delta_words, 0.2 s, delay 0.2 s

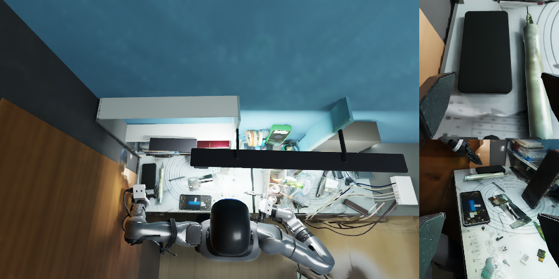R 131 940 58, -94 19 26, 27 0 96, 81. L -317 1036 137, -2 65 76, 100 -1 3, 78. Camera 1105, -2 94 35, 100 2 0

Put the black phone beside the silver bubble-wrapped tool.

R tipaway 0 open 1 L left 1 up 2 near 4 ccw 1 close 1
